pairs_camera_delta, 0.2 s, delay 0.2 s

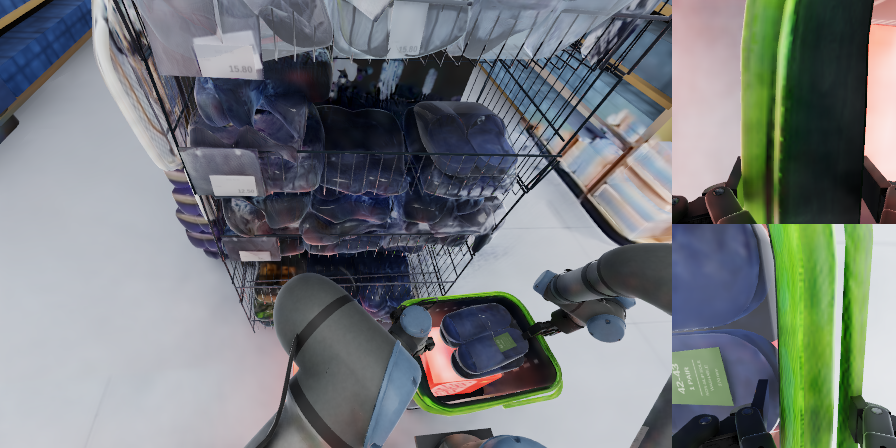R 680 393 1075, -42 62 67, 89 15 42, 50. L 237 422 996, 12 60 79, 98 -21 0, 72. Camera 1399, 7 -63 -77

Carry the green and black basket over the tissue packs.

R: position x=+2 y=-6 z=-5 rotation rx=+0.1 ry=+0.0 rz=-0.1 grip=+1 | L: position x=-3 y=-5 z=-8 rotation rx=+0.0 ry=-0.1 rz=+0.0 grip=-1
